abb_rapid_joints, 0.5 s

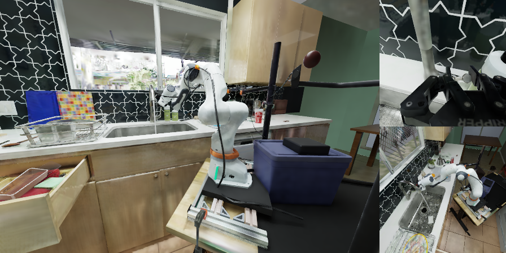R joints -49 36 12 -87 -77 182 -113, 725 -476 163, 72 -49 -49, -55 -84 2, 40. Camera -93 631 266, 39 -90 -22, -92 -40 0
MoveAbsJ [-49.4,35.5,11.7,-86.6,-77.0,182.2,-112.9], vmax, fine, tool0;
g_MoveTo 40.1;

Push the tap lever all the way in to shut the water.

MoveAbsJ [-48.5,37.3,11.9,-85.5,-74.5,182.3,-115.0], vmax, fine, tool0;
g_MoveTo 40.5;
